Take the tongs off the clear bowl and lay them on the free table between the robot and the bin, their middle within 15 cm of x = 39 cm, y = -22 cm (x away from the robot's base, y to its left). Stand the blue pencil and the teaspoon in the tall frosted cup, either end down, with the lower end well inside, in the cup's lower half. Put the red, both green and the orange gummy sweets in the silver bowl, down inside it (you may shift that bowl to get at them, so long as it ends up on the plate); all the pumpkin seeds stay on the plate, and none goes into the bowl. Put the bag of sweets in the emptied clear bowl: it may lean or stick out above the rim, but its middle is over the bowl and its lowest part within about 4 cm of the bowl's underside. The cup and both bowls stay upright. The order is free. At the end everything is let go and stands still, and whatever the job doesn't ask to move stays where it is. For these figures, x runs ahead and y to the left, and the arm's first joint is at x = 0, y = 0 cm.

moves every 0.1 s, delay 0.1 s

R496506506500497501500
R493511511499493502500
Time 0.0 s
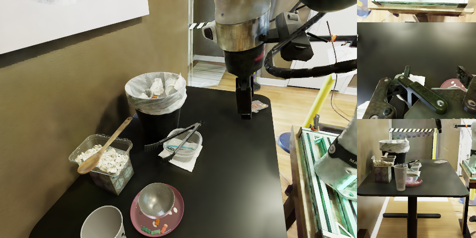C537 R541565344526595515473522406089e640474336

R487520520499488504500
R483527529499485505500
R482530534499483505500
R481532535499482505500
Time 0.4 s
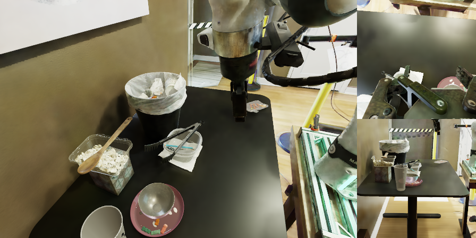C537 R537571348521597516482520404089e639474336

R481531535499481505500
R481531534499480505500
R481531534499480505500
R481530534499480506500
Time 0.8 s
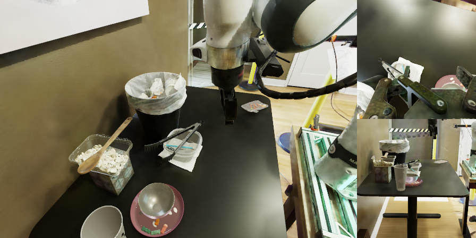C537 R532580357513598517498517402089e635473339

R481530534500481506500
R481530534500481506500
R481530534500481505500
R480531534499480505500
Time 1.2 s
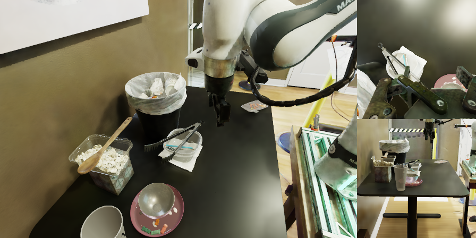C537 R525590367503599517517516403089e629473342

R480531534499480505500
R479531534499480506500
R479531534500481506500
R480531534500481506500
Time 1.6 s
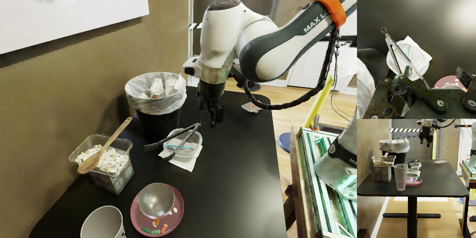C537 R520598375495599515532516406089e623474345

R480531533500480505500
R479531533500480505500
R478531533499481505500
R477530531498482506500
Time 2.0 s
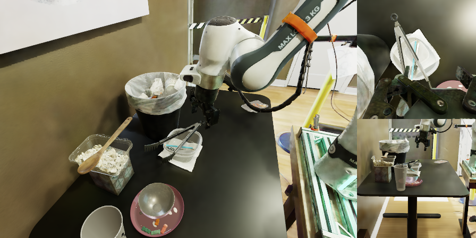C537 R515608384487598513548517414089e614475351

R480521524498487505500
R481518522499488504500
R482515519499489504500
R482513518499490504500
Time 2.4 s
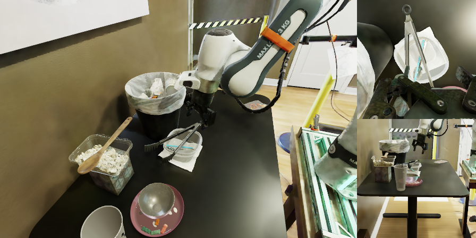C537 R512615391482598509559518421089e607478355

R484512516499491504500
R486509512500493503500
R487507509500494503500
R487506508499495503500
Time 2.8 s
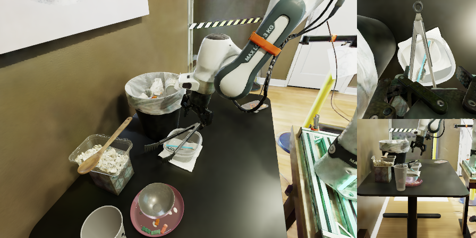C537 R509619395479598507564519426088e602480358

R488505508499495503500
R488505509499496503500
R489505509499496503500
R489505508499496503500
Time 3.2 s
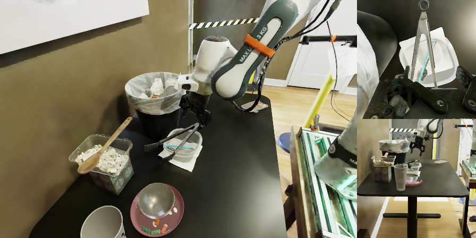C537 R508621397478597506567519429088e600482361

R490503506500497502500
R491502505500498502500
R492500503
R493499503
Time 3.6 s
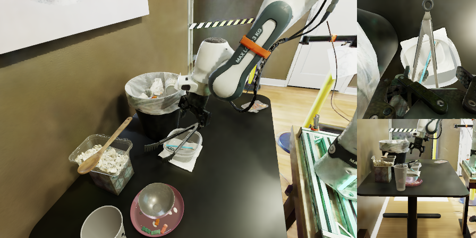C537 R507622398477597505568519430088e599482362

R493499503
R493499503
R494499502
R496500502
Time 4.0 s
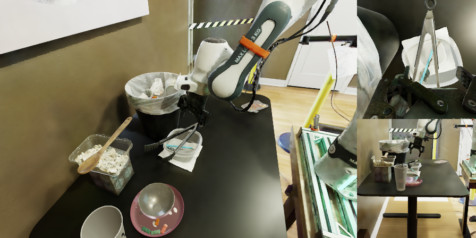C537 R506622398476597505569520430088e599483362

hold
hold
hold
hold
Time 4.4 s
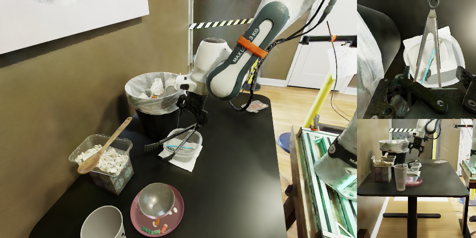C537 R505622399476597505569521430088e598483363

hold
R498510499500500500492
R496521499500500500492
R493532498500500500494
R491540498
R490538498
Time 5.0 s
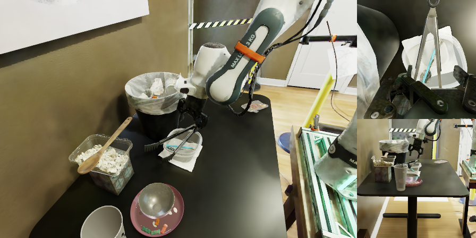C537 R504627398475597505569521430080e595485364

R489533498
R490527499
R490523500
R492517501
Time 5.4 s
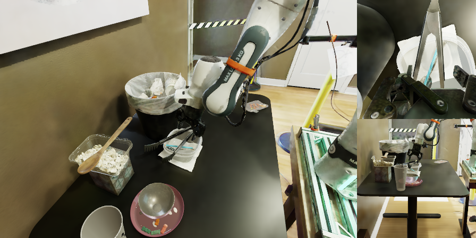C537 R502637398475597503568520430080e588491368

R494512502
R496507502502500499460
R498504502502500499460
R499501502502500499460
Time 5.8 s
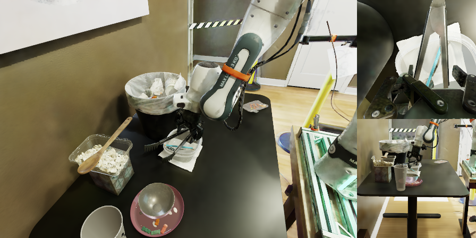C537 R501641398475597503568520430072e585494370

R500500501502500499460
R502500500502500498460
R505502498501500498460
R507503496500500497462
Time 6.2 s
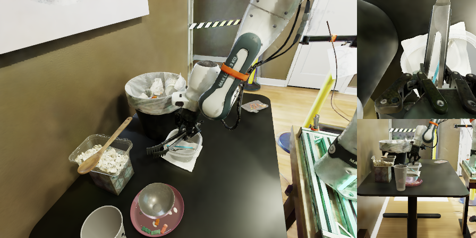C537 R498639399473596505568522430029e585494370

R509504495500500497471
R510501495500500497471
R510499495500500497472
R514486493500500497490
R518473491500500497490
R524463489500500497490
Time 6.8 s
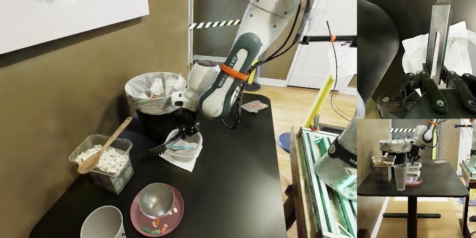C537 R498639399473596505568522430029e585493369

R527455487
R524461489
R521471491
R518482493
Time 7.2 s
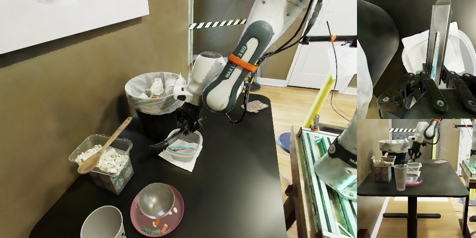C537 R502630397474596505569522431029e591488366

R515490495
R513493496
R510493497
R506493499
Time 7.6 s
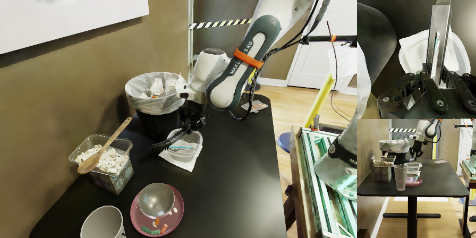C537 R504629396475597504568521430029e594486365

R503494499
R501497500
hold
hold
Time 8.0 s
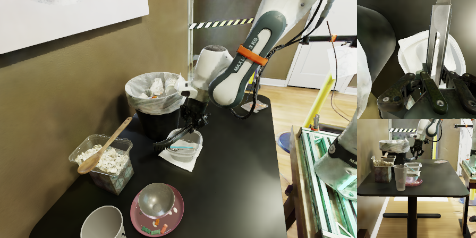C537 R506627396476597505568521430029e596485364

R498502500
R498502500
R498502501
R498502501
R498502501
R498502501
R498502501
R509502503499501500490
R519502505
R533502508498503499490
R542499509498504500490
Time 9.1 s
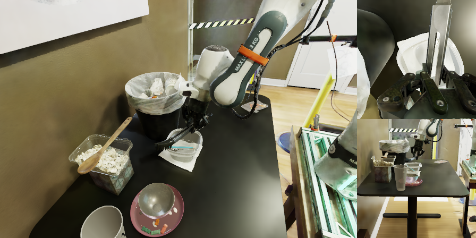C537 R508628397477597504568519429029e597484364

R547495509498504500490
R549492508499504501490
R550491508499504502490
R550491507499504502490
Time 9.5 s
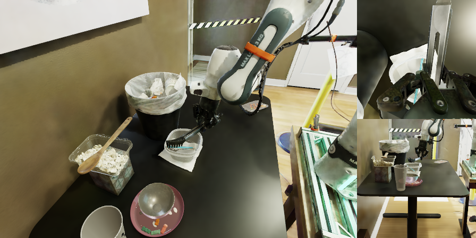C537 R521630400479598502564515425029e602482366

R550492509500504502490
R550493511500504501490
R549495513501504501490
R548496514500504501490
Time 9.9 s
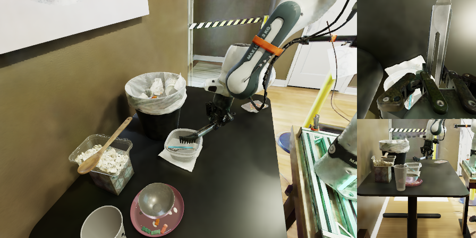C537 R537630404480598499560512421029e608479364

R547498515500505501490
R547500516499505501490
R545502517499505500490
R544505519499505500490
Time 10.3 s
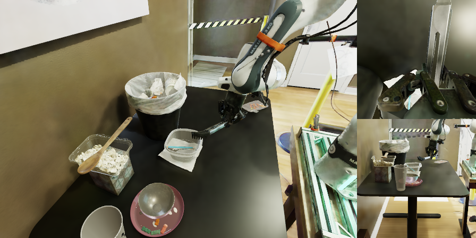C537 R549631408480598498556510418029e612478364

R540508521498505500490
R537512524498506500490
R531518527497506500490
R525525529496506499490
